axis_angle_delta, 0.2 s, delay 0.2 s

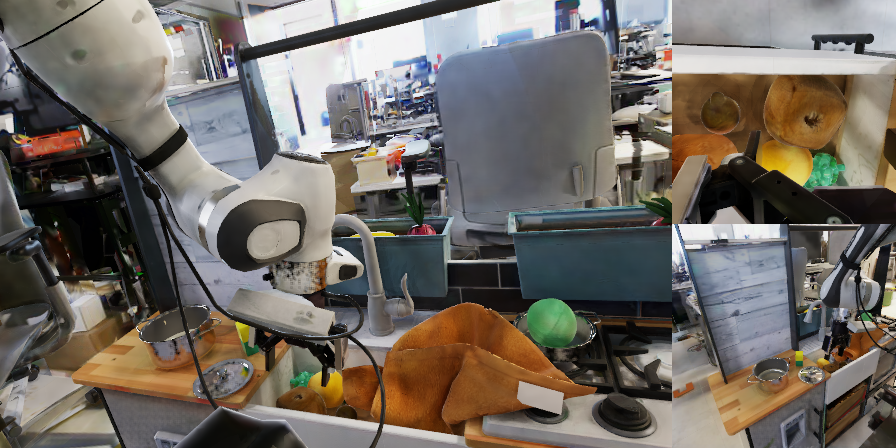R 636 -31 12, -3 24 -97, -6 97 24, 89. Camera 171 -366 420, 86 41 -30, 37 -91 -18

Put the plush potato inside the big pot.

position: 0.2 -0.2 -2.3; rotation: -0.02 -0.38 0.92 2.4
